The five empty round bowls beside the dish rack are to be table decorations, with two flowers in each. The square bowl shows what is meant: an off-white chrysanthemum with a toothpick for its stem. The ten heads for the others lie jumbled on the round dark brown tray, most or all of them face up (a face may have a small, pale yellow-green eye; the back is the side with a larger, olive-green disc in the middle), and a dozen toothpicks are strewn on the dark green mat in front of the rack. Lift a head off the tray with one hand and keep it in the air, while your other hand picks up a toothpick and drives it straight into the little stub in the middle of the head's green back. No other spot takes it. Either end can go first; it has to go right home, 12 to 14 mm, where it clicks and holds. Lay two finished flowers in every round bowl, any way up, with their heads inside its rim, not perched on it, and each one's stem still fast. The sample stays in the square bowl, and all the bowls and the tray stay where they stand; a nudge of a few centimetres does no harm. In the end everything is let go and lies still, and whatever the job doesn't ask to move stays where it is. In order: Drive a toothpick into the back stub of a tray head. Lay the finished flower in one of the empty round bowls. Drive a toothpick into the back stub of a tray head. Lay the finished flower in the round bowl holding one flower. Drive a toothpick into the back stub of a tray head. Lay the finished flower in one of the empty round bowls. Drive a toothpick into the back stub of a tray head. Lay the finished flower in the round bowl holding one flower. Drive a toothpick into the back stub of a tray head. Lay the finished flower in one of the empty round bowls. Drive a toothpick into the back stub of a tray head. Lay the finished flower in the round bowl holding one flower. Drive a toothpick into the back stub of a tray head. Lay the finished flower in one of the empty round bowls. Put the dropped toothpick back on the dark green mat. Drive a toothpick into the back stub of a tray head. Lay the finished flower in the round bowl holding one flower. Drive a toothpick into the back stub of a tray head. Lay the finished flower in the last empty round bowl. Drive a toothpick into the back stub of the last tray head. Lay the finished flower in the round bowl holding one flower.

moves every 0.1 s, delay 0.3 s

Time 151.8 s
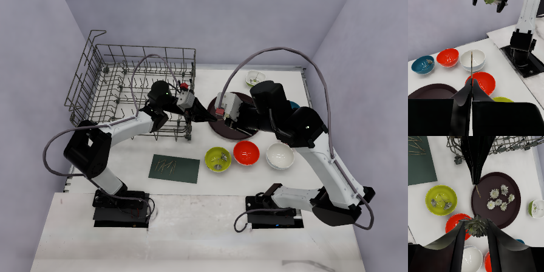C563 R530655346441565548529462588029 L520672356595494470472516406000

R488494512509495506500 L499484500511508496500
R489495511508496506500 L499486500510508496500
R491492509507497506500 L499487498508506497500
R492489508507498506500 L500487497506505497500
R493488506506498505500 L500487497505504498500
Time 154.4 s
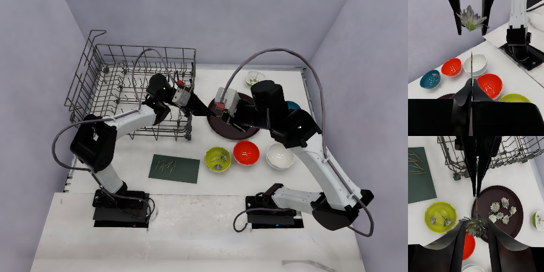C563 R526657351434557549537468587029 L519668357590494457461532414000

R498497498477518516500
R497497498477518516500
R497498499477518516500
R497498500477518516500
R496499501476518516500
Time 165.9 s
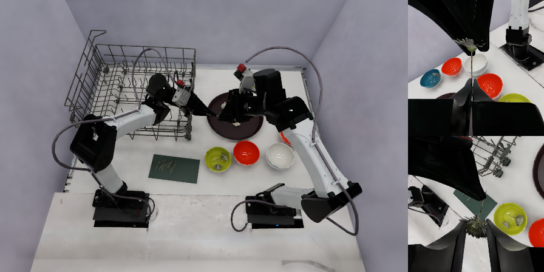C563 R524663355434561544575547547028 L518668358591494458462532413000

R499504504
R499504504
R499504504
R499503504
R499503504
R500503503
R501503502 L501499499
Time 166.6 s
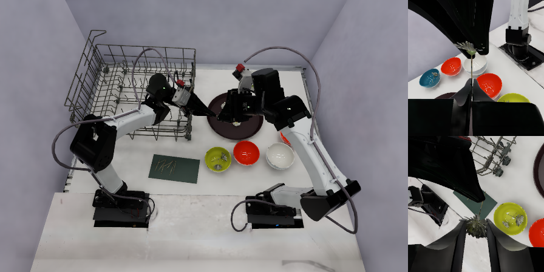C563 R523664355434562543575547547028 L518668358591494458462531413000

R502503502
R503503502
R502503501
R502502501
R502502501
R502502501
R503503501
R503503501
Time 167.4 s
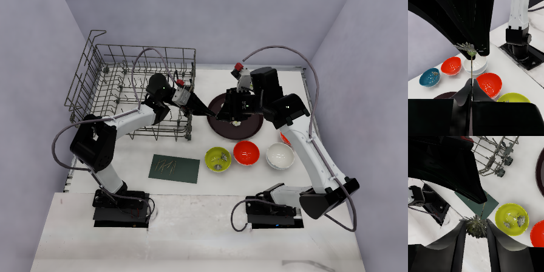C563 R522663356433562542574548547028 L518668358591494458462531413000

R503503500
R503503500
R503502500 L499502501
R503501501 L499501502
R503501501 L499501502
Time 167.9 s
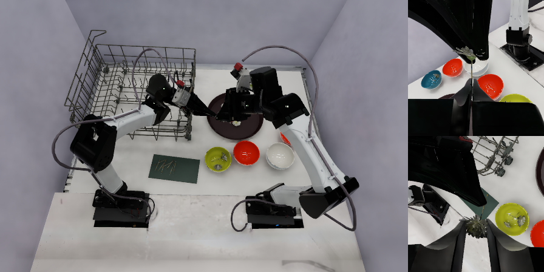C563 R522664356433562541574548547028 L519667358590494458462533414000

R503499499 L499501502
R504498498502501500500 L499501502
R504496497 L499501502
R505495496503502500500 L499501501
R504495496 L499501502
R504495496 L499501501
R504495496 L499501501
R504495496 L499501501
R504495496
R504495496
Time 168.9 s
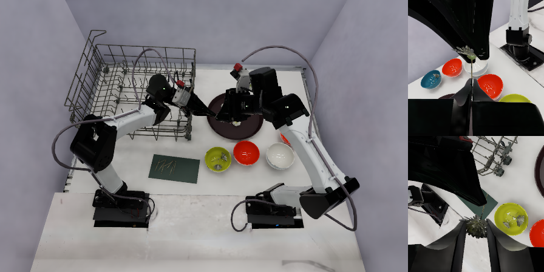C563 R522664355434562542575547547028 L519667357590494458462533414000

R503496497
R502496498
R502496499 L498501501
R501496499 L498501502
R501497499 L498501502
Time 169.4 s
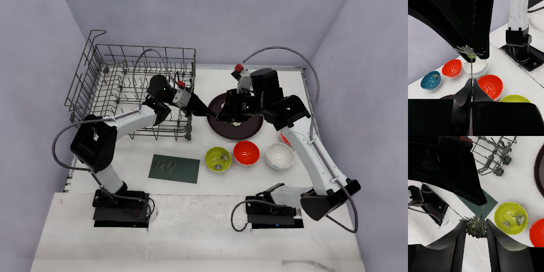C563 R523663355434562543575547547028 L519667357590494457462533414000

R499498500500500501490 L498501501
R496499500 L498502502
R496498499 L498502502
R497497499499499500490 L498502502
R498495497 L498502502
R499493496 L498502502
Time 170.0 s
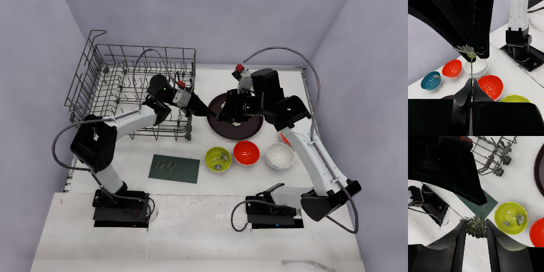C563 R523663354434562543575547547027 L519667357590494457462533414000

R501491495 L498502502
R502489493 L499502502
R503488492 L498502502
R502488493
R497489495500497503490 L502500498
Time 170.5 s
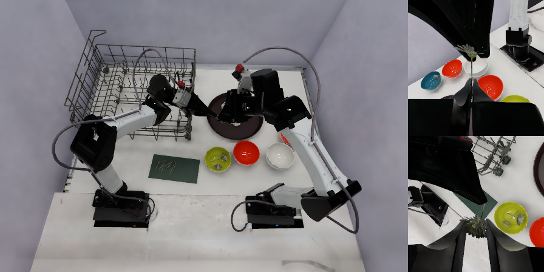C563 R523663354435562544576547546027 L519667357590494457461533414000

R493489497501496504490 L503500497
R491489499501495504490 L502500497
R490490499501495504490 L502500498
R490490500501495505490
R489490500501495505490
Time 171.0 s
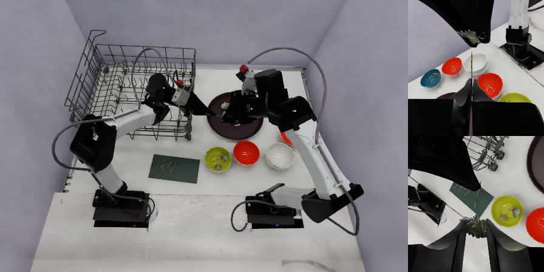C563 R527662352439565545579544543027 L518668358590494458462532413000

R489491500501495505490
R490493501501495504490
R492496501500496503490
R494499502500497502490
R497499502
